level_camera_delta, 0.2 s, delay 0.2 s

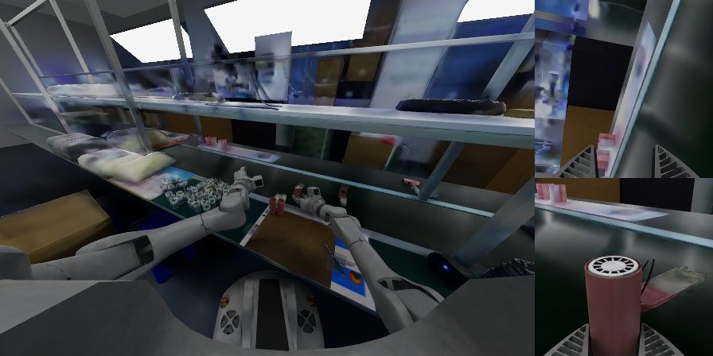R 191 557 748, -30 34 89, 95 0 32, 37. L -116 391 739, -5 18 98, 17 97 -17, 45. Base. Camera 584, 1 50 87, 100 -1 0

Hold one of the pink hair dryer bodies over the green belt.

R501510500500500500463 L500500500500500500501 B500500500
